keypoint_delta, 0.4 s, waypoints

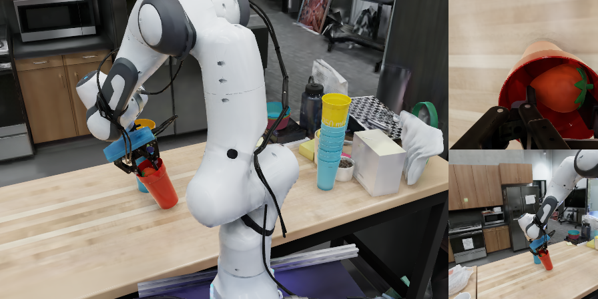R -229 731 1113, 37 92 13, -88 39 -27, 44. Camera 867, 0 51 86, 100 1 0

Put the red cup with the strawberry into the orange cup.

R428538483524469503603449527
